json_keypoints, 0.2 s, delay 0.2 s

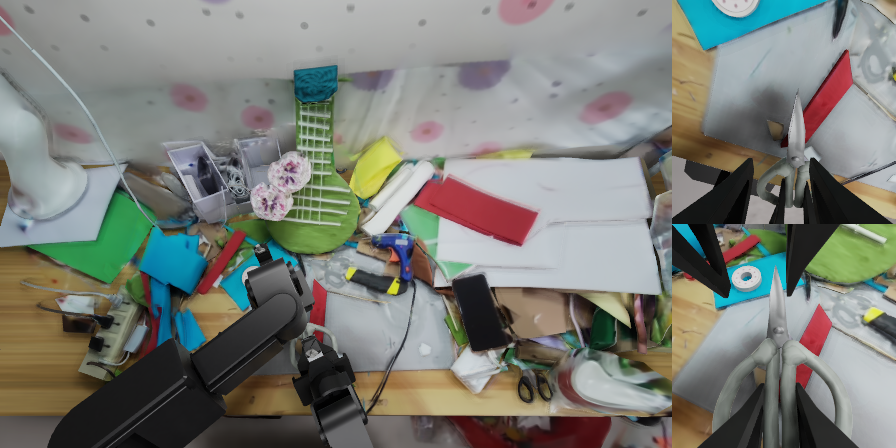R 478 -47 86, 72 32 -62, 41 -91 0, 23. L 540 -1 126, -3 -3 -100, 42 -91 1, 43. Camera 384 -88 836, 43 -1 -90, 0 -100 1
{"right": {"points": [391.2, -85.8, 159.6, 468.7, -27.4, 85.7, 486.4, -66.7, 85.8]}, "left": {"points": [544.3, 2.0, 245.8, 553.4, -30.0, 126.3, 527.2, 27.0, 125.5]}}

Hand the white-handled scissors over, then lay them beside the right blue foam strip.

{"right": {"points": [391.2, -85.8, 159.6, 471.3, -33.5, 85.6, 483.6, -60.7, 85.7]}, "left": {"points": [548.2, -5.6, 223.2, 557.9, -36.2, 103.3, 529.8, 20.7, 103.3]}}
